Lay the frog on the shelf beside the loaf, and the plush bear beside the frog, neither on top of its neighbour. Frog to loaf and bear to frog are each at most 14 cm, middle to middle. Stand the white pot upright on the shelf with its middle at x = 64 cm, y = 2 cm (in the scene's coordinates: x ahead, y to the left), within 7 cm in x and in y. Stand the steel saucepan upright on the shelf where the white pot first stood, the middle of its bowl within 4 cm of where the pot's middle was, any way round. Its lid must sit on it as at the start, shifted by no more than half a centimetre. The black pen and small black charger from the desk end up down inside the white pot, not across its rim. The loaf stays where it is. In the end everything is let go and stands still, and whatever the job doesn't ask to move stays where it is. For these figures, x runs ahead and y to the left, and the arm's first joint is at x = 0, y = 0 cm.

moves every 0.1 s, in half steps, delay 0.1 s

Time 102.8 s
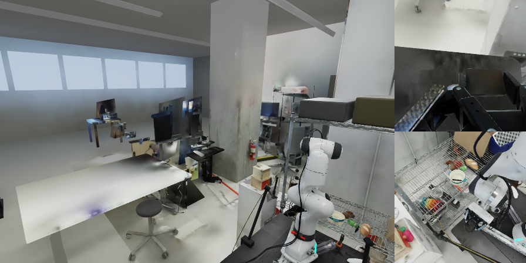C514 R686749598449569551567494574047e690595535

R679462539504482484490
R679476537500478484490
R679490533495476482490
R679502533491474482490
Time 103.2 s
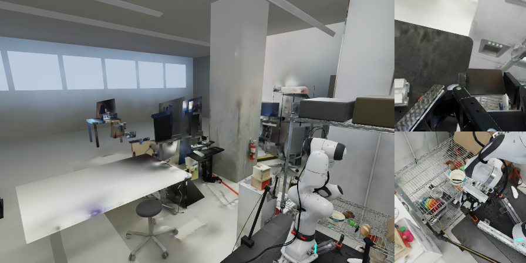C514 R714743603452575546557487581047e694595533

R681510531487472482490
R683514531485470482490
R685518529483470479490
R687522530481470477490
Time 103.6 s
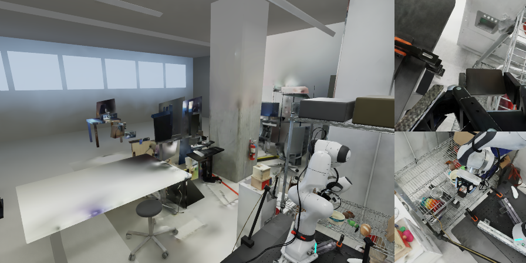C514 R741742605457585531541488590047e703600536

R687528530477470475490
R685532531475470473490
R679554531475472473490
R671574529475474473490
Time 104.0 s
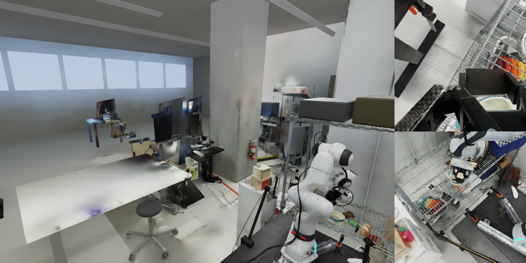C514 R768743608468594515526494596047e713609543

R627614524481480481490
R587644519486486490490
R550644513492492496490
R532632509496496498490
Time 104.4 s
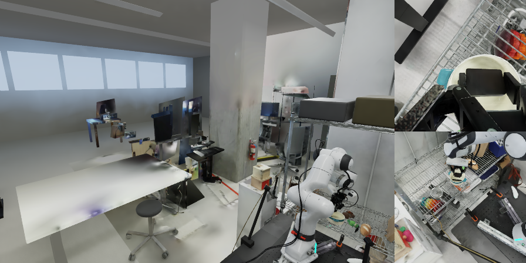C514 R783759610475597504518501598047e721621551

R524600509
R520572507
R518542509
R514522506
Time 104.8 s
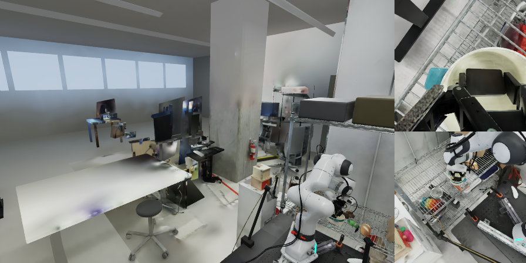C514 R784771610475597502518502598047e725630555

R512512506
R508510504
R506510502502496500514
R504512500502496500512
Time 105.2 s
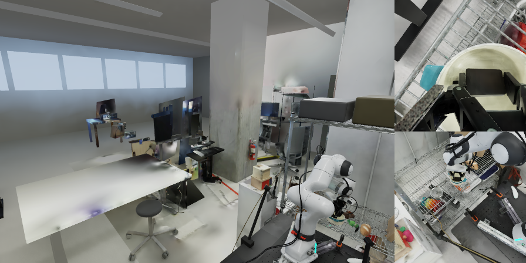C514 R785771610476597503518502598050e726631556

R504510500502496500512
R504510500502496500506
R504506502
R502504502
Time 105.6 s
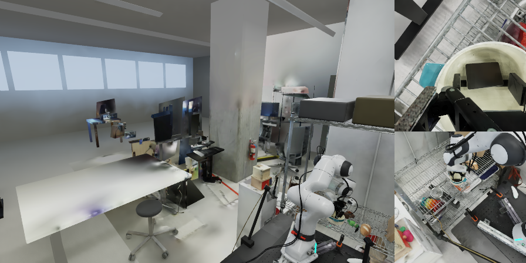C514 R785772610476597502516502599059e726632556

hold
hold
hold
hold
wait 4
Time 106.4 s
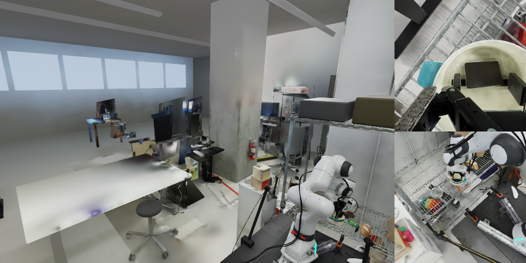C514 R786773610476597503516501599059e726632556

R498468500
R498440500
R494390496
R486346490
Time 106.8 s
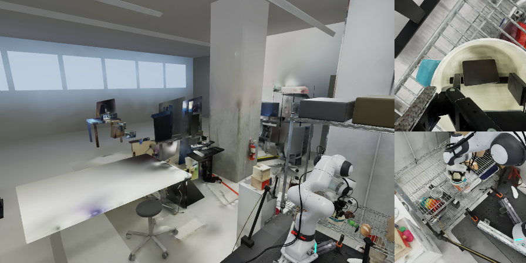C514 R787769612477597504516500599059e724629555

R467328475498500502524
R447328462498502502524
R433356454496502504524
R428384448496502504515
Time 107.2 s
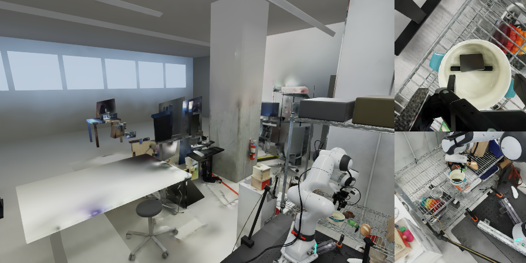C514 R786745611477597505515498599079e718618550

R439428456494504504506
R453462467494504504500
R465486475494504504500
R473496481494504502500
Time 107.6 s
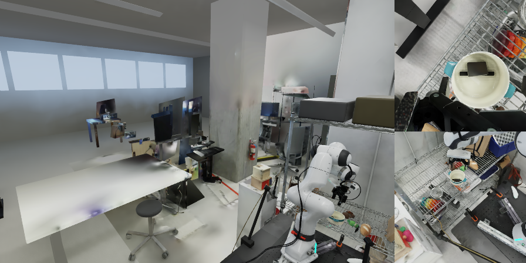C514 R781736607477597505515498599085e712610546

R478496483494504502500
R482494487496504502500
R486492490
R490490492
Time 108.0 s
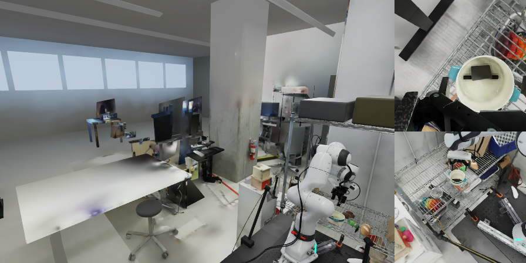C514 R779737606476597504516500599085e711609546

R494492494
R498496496
hold
hold
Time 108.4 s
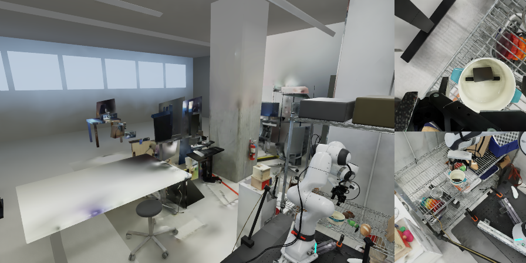C514 R778736605475597504517500599085e710608545

R502504500
hold
hold
R502502500
R502502500
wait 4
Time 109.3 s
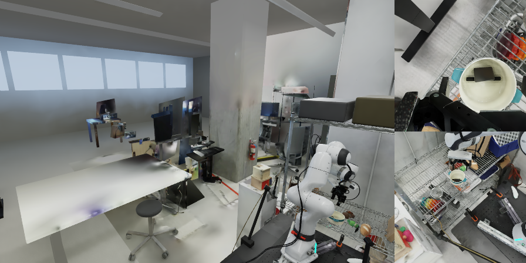C514 R778736605476597504517501599085e710608545

hold
hold
hold
hold
